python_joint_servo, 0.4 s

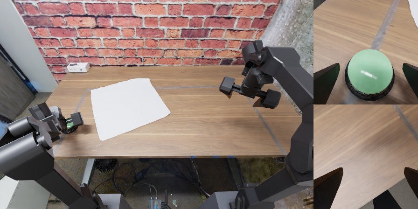R joints -4 91 92 -73 11 28, 340 -306 218, 29 -21 -93, -56 -83 1, 86. L joints 37 102 49 11 11 10, 376 493 54, 69 29 -66, 38 -92 0, 86. Camera -73 37 642, 69 0 -73, -2 -100 -1
right.servo_j([-0.070, 1.591, 1.610, -1.270, 0.193, 0.486])
right.gripper.move(0.086)
left.servo_j([0.652, 1.785, 0.860, 0.187, 0.196, 0.168])
left.gripper.move(0.086)

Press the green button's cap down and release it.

left.servo_j([0.642, 1.766, 0.992, -0.063, 0.170, 0.177])
